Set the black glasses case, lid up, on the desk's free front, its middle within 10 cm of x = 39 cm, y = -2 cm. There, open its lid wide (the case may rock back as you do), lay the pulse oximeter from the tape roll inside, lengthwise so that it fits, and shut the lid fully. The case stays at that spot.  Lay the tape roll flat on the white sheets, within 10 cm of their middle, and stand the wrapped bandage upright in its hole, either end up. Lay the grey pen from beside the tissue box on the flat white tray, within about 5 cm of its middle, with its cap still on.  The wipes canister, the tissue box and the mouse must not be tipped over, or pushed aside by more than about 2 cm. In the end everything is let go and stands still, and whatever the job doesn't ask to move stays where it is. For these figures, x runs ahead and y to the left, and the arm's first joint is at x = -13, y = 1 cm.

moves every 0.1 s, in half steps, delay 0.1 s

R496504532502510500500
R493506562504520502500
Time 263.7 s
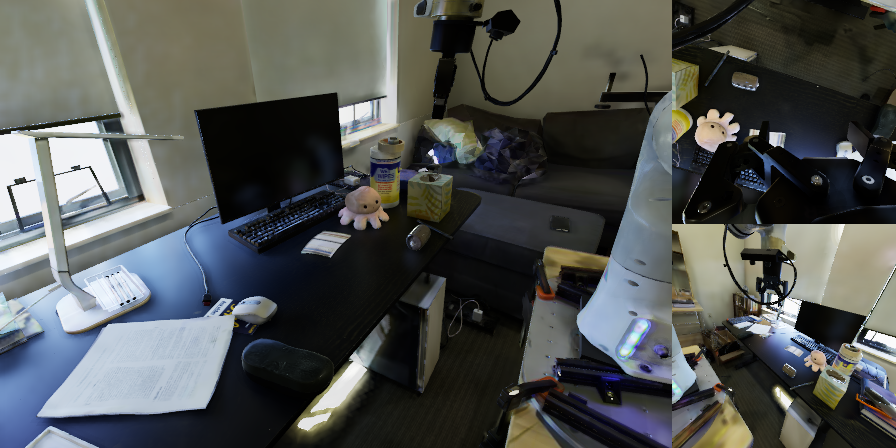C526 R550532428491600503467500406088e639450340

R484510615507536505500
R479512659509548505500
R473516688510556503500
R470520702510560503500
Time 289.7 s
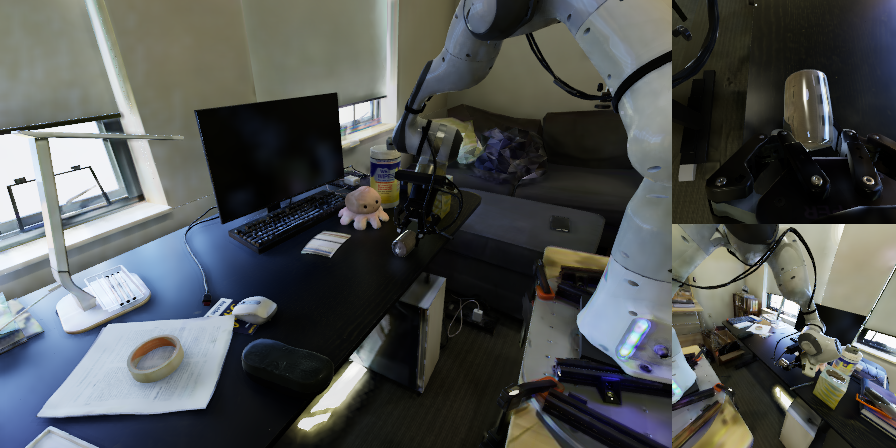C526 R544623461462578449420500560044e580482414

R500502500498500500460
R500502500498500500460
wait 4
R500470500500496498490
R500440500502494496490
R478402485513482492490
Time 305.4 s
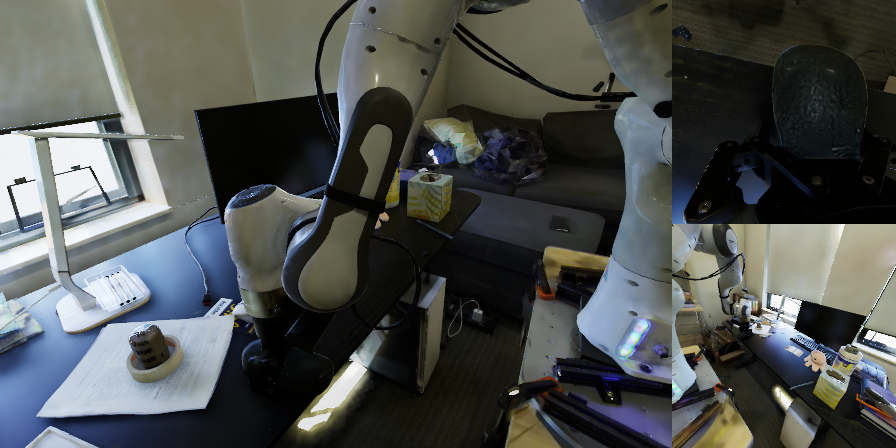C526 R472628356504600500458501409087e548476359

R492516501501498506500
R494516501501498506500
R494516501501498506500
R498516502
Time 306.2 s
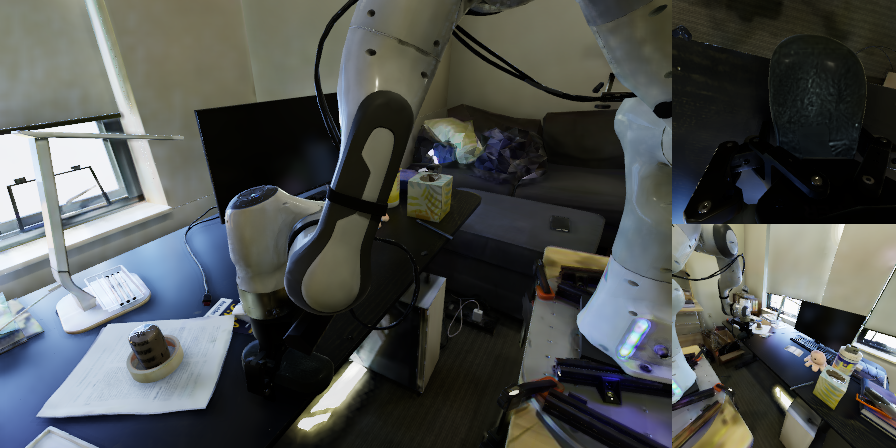C526 R470629356501600500459501409087e548477359

R508514501
R508498501
R508482501
R508480501500500500495
R508480501500500500495
R508480501500500500460
R512482503500500498460e514484504
R514482504500500498460
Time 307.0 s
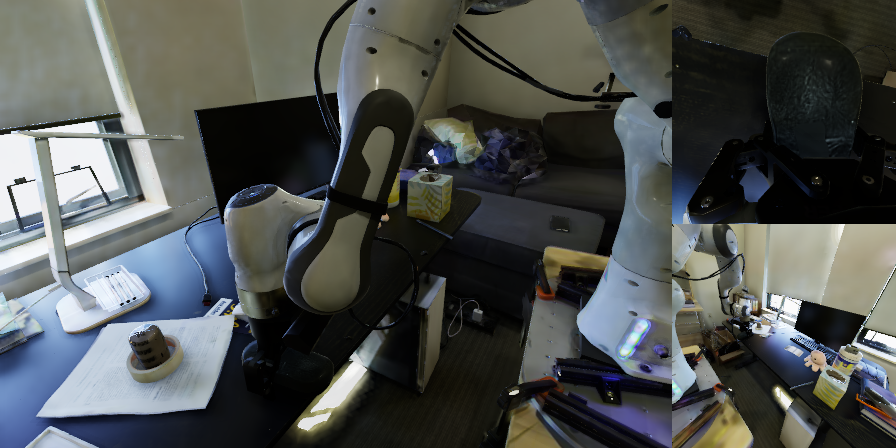C526 R469628355500600500459500409075e548477358

R519486506500500496460e512486503
R519488506500500496460
R519488506500500496460
R519488506
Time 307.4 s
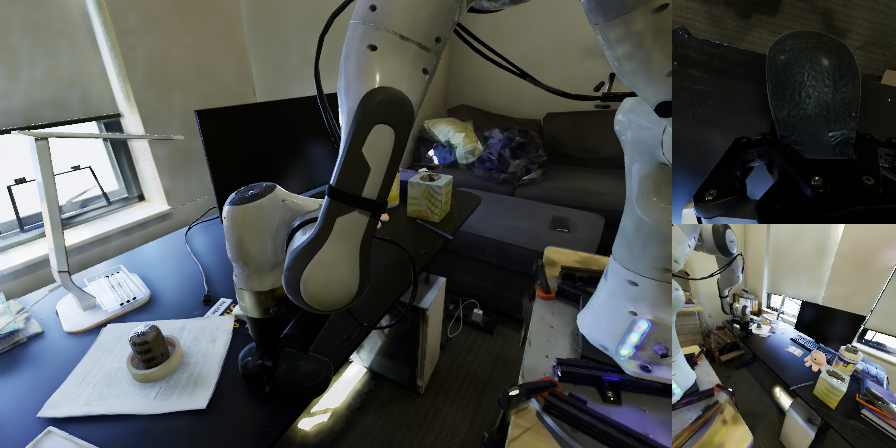C526 R469627355499600500459500409069e548476358

R519488506
R519488506
R519488506
R519456506
R519424506
R526388519
R531356528500502496490
R558362569498504498490
R584384605498504498490
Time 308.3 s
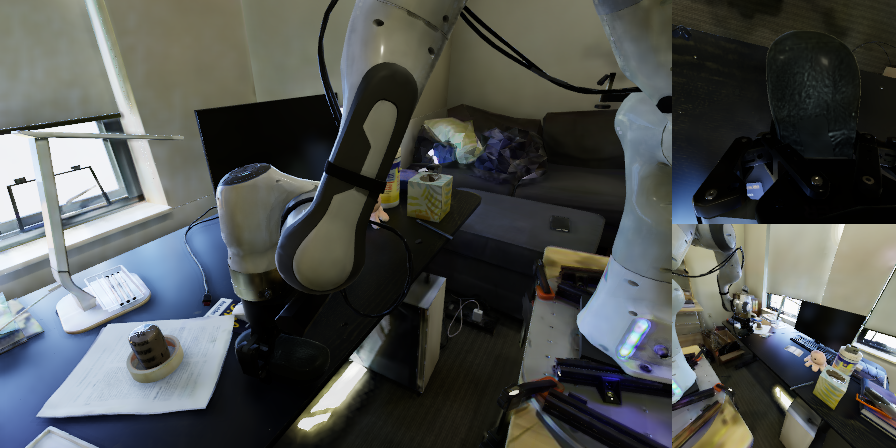C526 R468618358499600502458501409069e552472359

R608418636497504496490
R623444652497504496490
R622462656495504495490
R617470651496504500490
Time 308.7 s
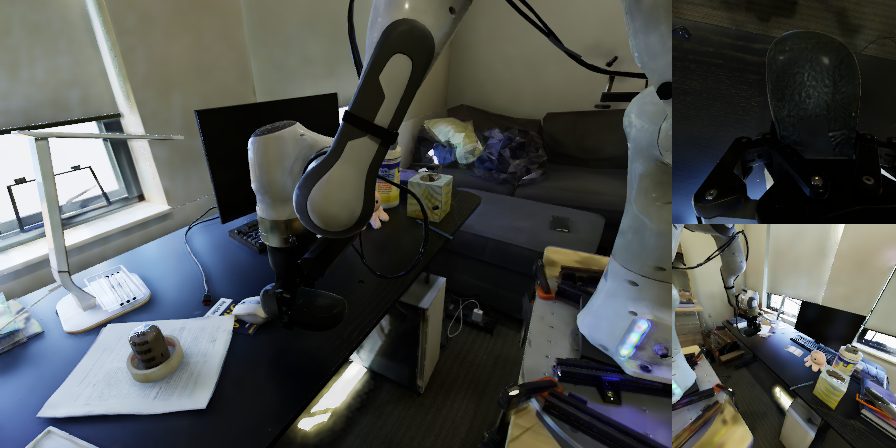C526 R478610380501600502454502411069e561464366

R609476646496504502490
R604482643496504503490
R598488641496504503490
R594492642497504506490
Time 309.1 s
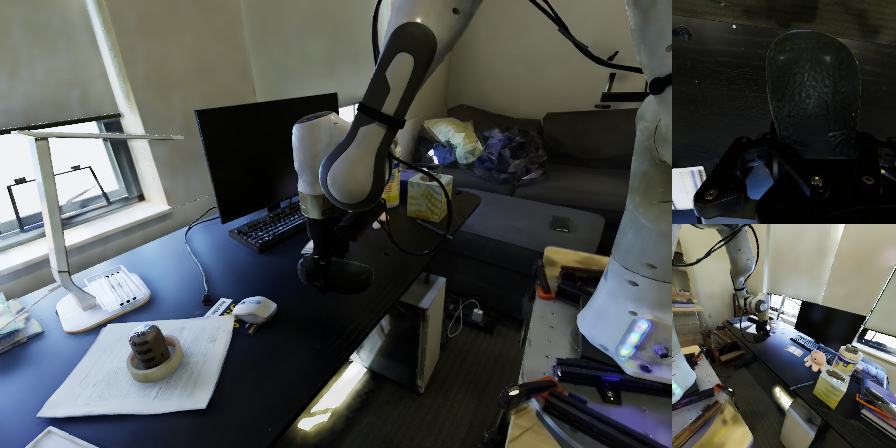C526 R495612408503600501449503414069e567462375

R583510627497502506490
R571530611497502506490
R544550568
R520562531
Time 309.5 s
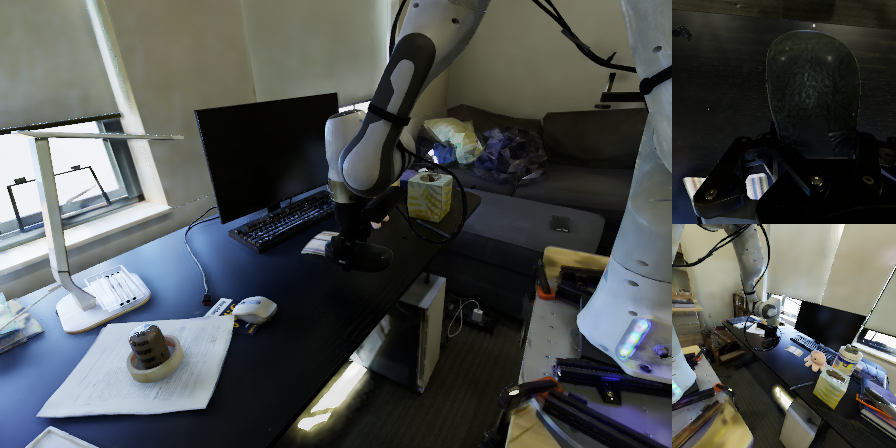C526 R507615427503600502446503416069e569463382

R499560506498496504490
R488552497498496504490
R484528498498496504490
R484506500497496506490
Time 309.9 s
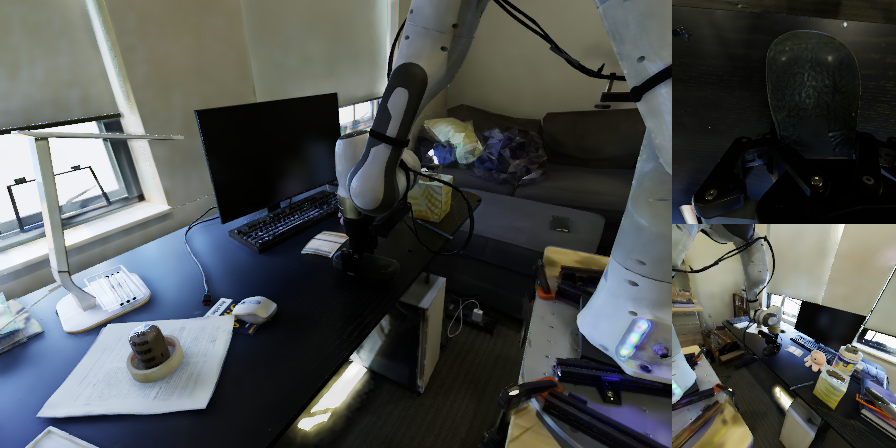C526 R510626429503600501446502416069e565469387

R484490502497496506490
R488490499497498506490
R490490499
R490490497
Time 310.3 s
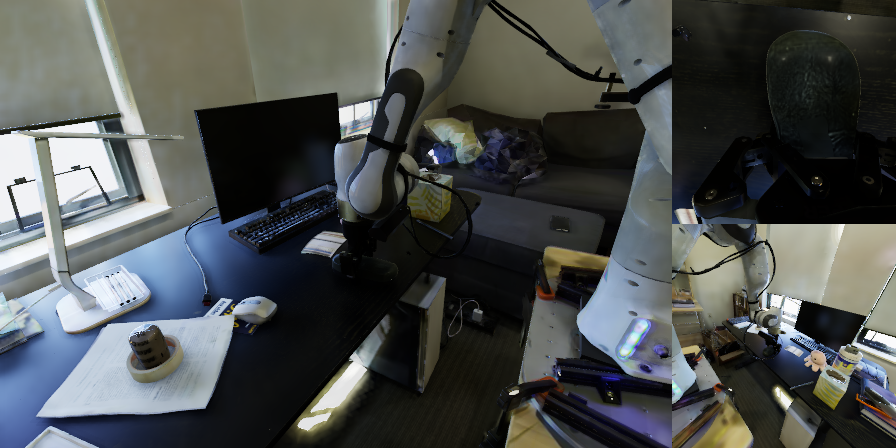C526 R509627429502600501446502416069e564470388

R492488499498496504519
R496490500500498502519
R498490502500498502519
R502492500500500500513
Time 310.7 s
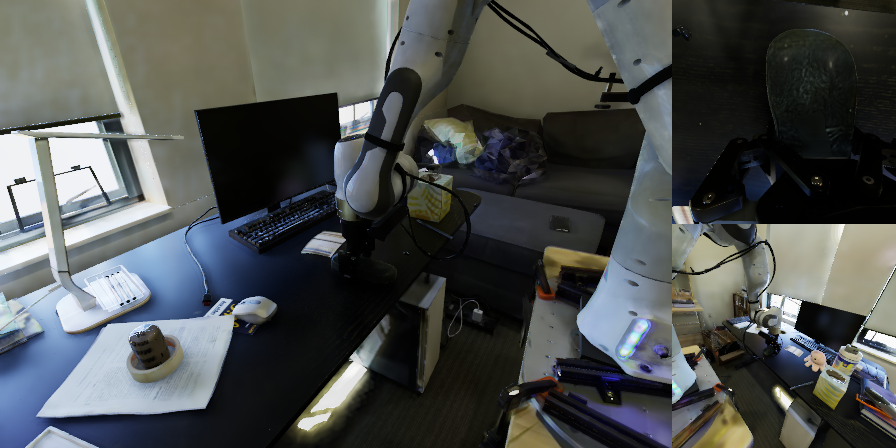C526 R508627429501600500447501415080e564470388

R504492498
R504494497
R504494497
R504494497
R505496495
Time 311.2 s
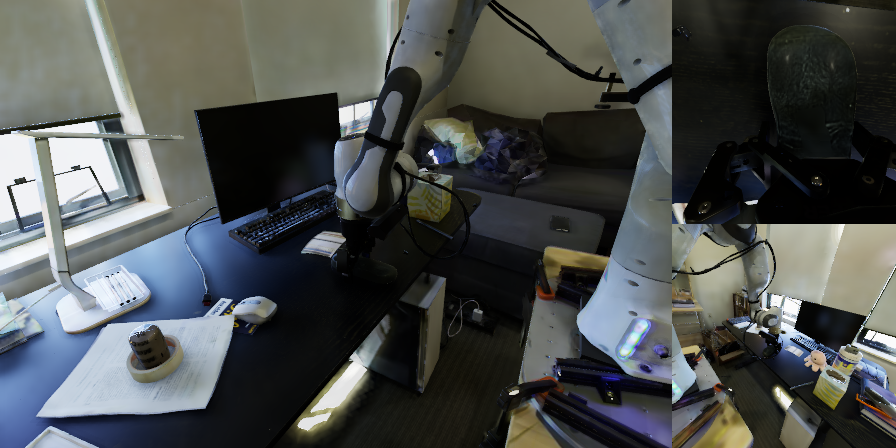C526 R507626430500600500447500415088e564470388

R507496495
R507498495
R507498495
R507482495
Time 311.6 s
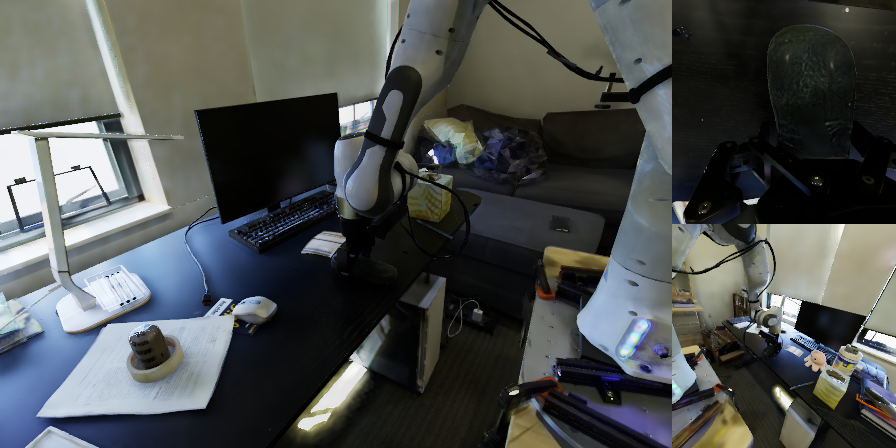C526 R507626430500600500447500415088e565469388

R504464497
R502456496
R502454496
R504466497
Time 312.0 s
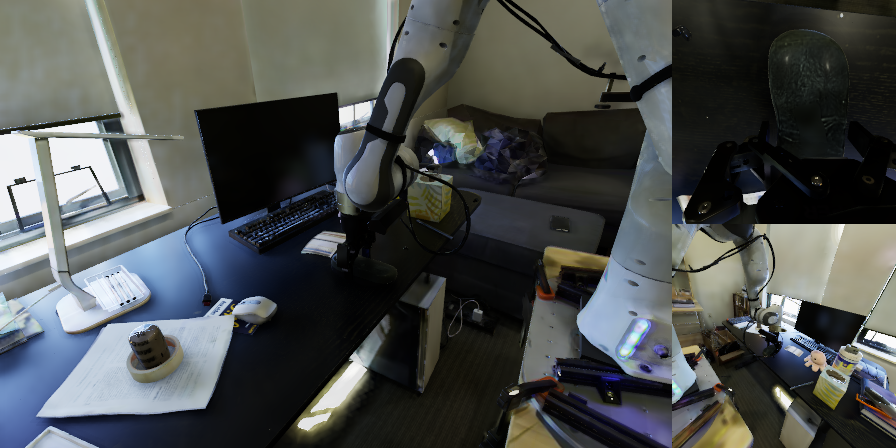C526 R507622430500600500447500415088e566467387

R504482497
R504494497
R502500496
hold
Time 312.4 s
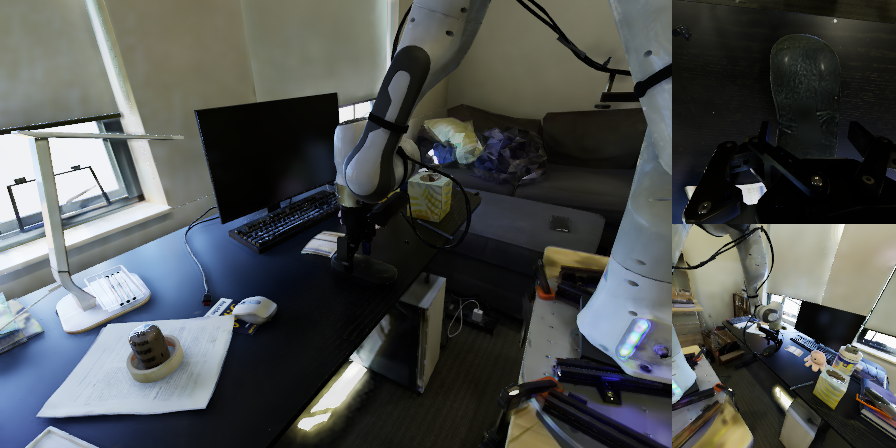C526 R508619429500600500447501415088e568465385

hold
hold
hold
hold
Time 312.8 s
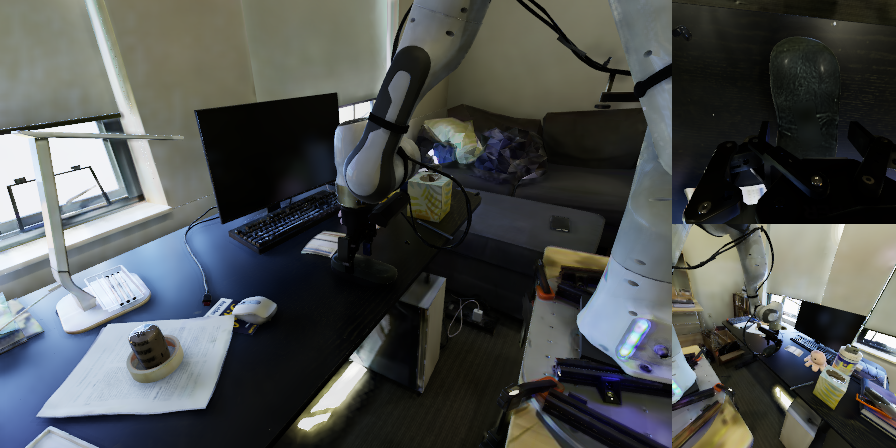C526 R508619429501600500447500415088e568465385

hold
R506504499500496500500
R512508497500490500500
R512508497500490500495
R510506499500492500495
R508504503502494500495
R505504505
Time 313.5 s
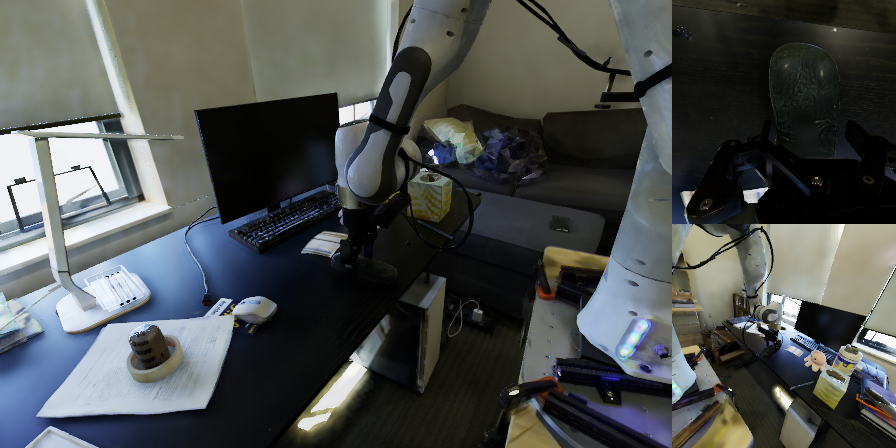C526 R509619428502600499449500414083e568465385

R503502504
R503502504
R503502506
R503502506
R501502506
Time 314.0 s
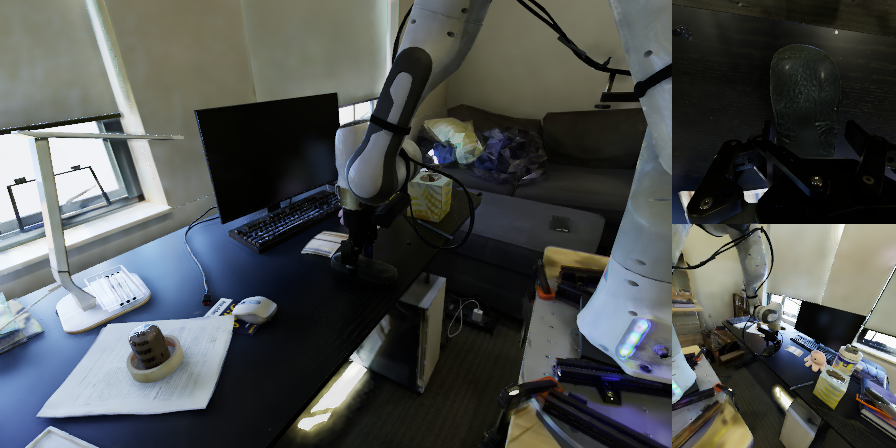C526 R510620428502600500450501413083e568465385

R499502506
R500500504
hold
hold
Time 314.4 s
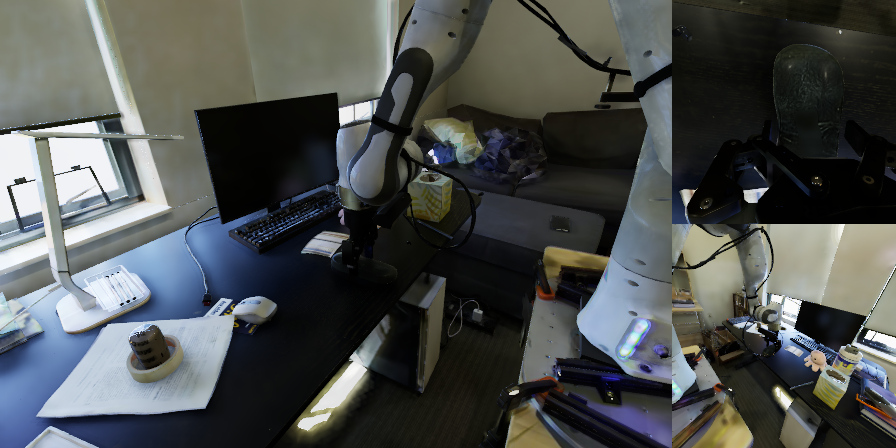C526 R510620428502600500451501413083e568465385

hold
hold
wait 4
R500502500498500500460
R500502500498500500460
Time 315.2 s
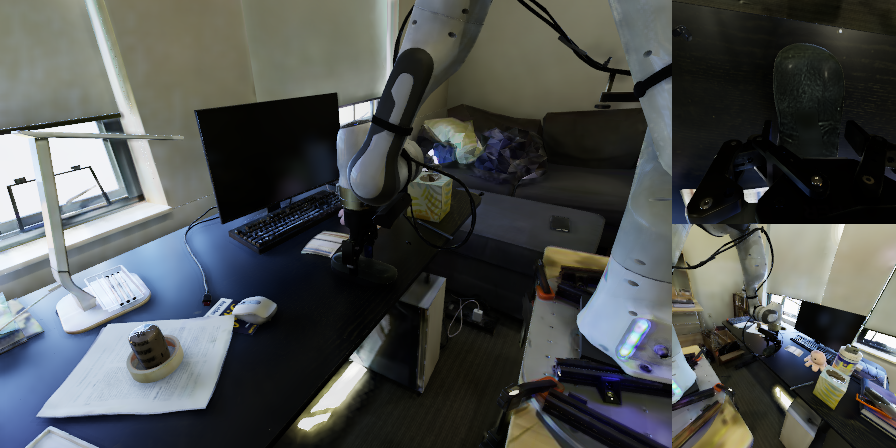C526 R510620428501600501451501413082e569465385

R500502500498500500460
R498502498498500500460
R498502498500500500460
R498502498500500500460
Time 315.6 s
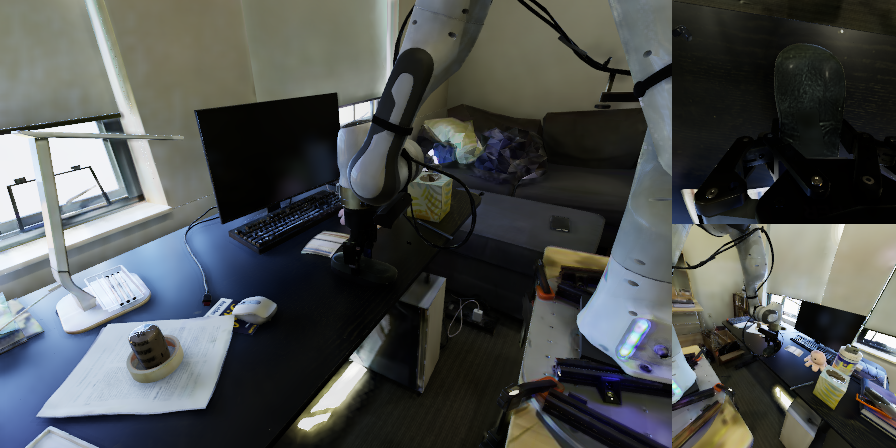C526 R510620429501600500451501413067e569465386

R498502498500500500460
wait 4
R498498500504500497490
R498496500511500493490
R498490500526500485490
R498486498537502480490
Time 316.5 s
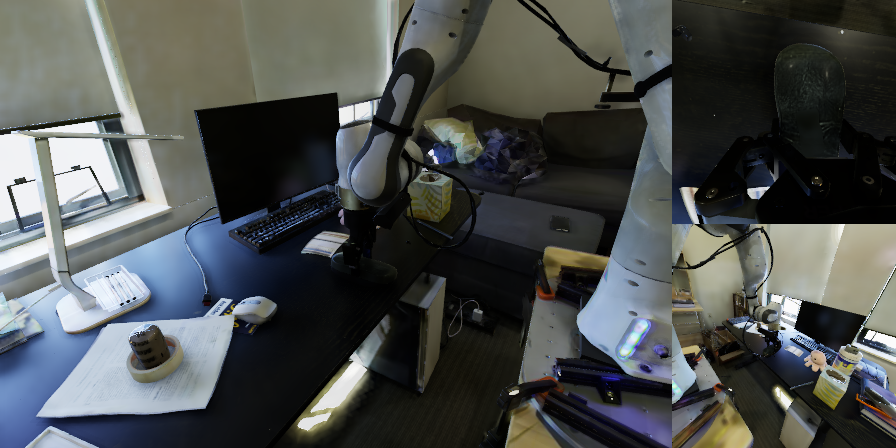C526 R510620428503600503452504412067e567465383

R498478498550504474490
R498474496558506469490
R498470496565506465490
R494468499569506464490
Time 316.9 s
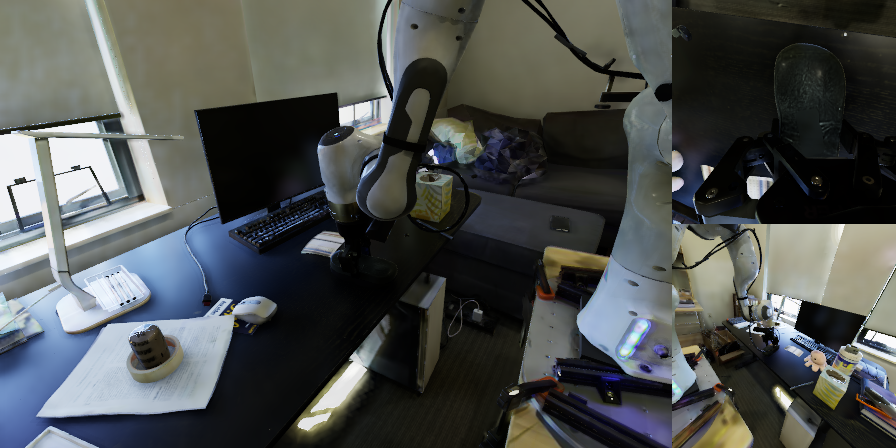C526 R510617427515596525456530415067e561465370

R487468507573504464490
R480466516577504463490
R476468519577504465490
R471468521577502465490
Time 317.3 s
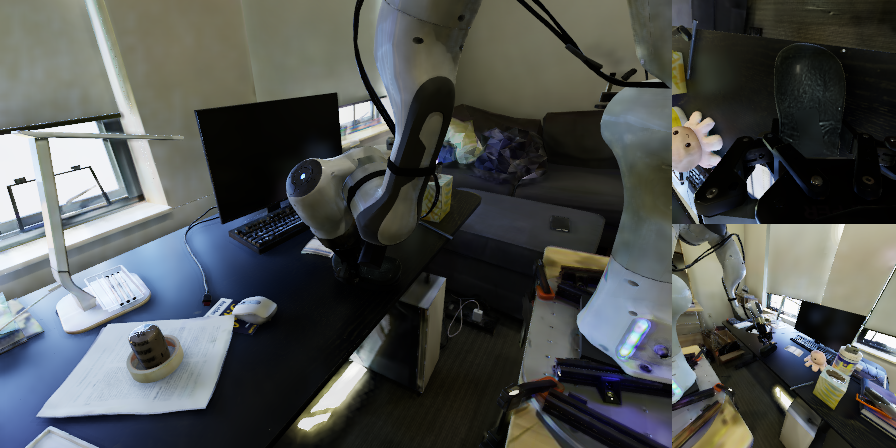C526 R511613422533579553465562430067e554469352

R467470520574500469490
R467470520570500470490
R467472520561498477490
R467474520555498480490
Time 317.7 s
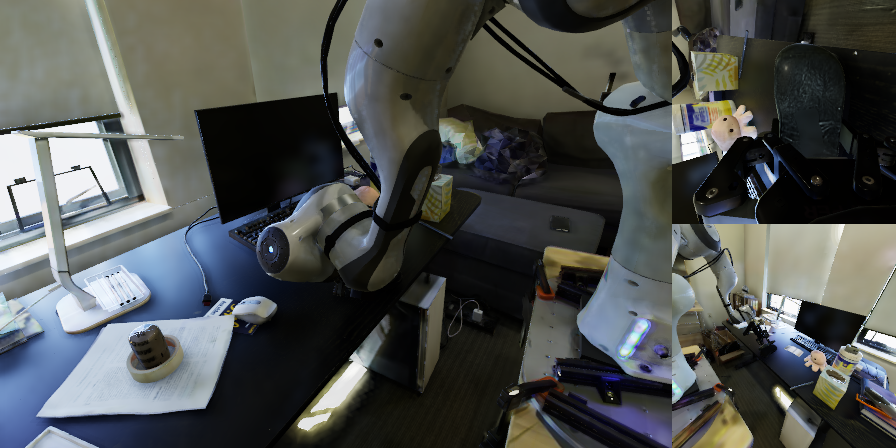C526 R511611421544553572478585452067e547481339

R467474522544498487490
R469474520535500492490
R472474519527500497490
R476474517520500500490
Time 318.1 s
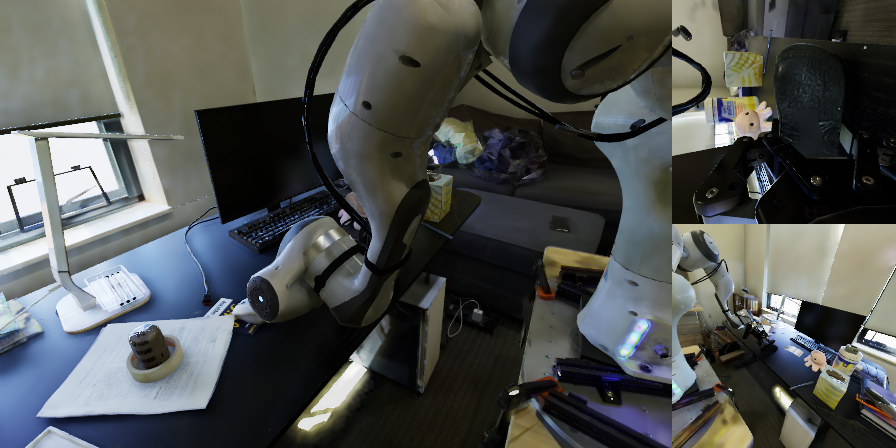C526 R510611421548536580486593466067e542491332

R478474513516500502490
R481474510514500502490
R481474508514500502490
R483480506510498501490
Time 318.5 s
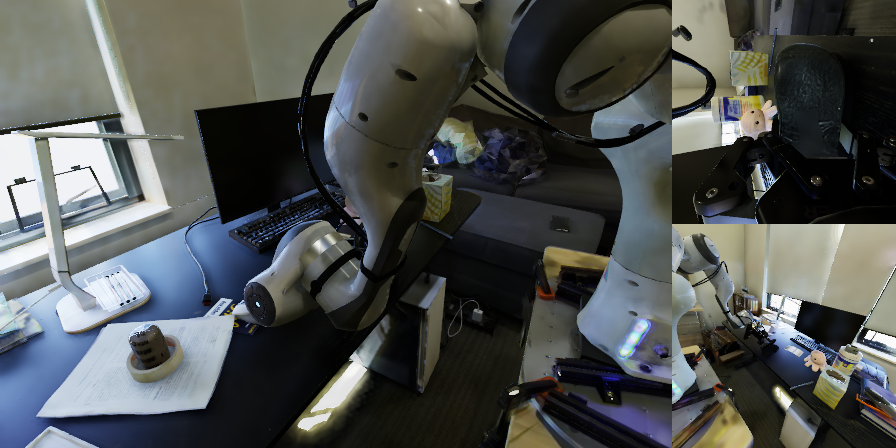C526 R508610423548533581486594470067e542493332

R488488503508498501490
R496496502
hold
hold
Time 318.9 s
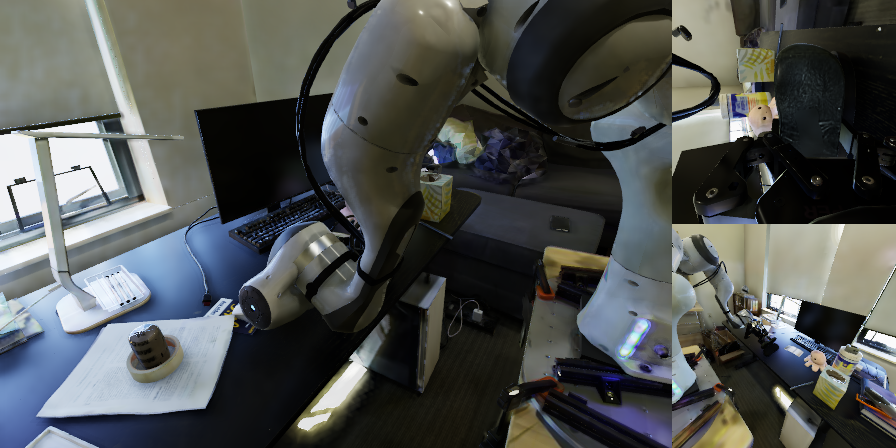C526 R506608423547530583486595474067e541494331

hold
hold
hold
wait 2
R502508500498500500514
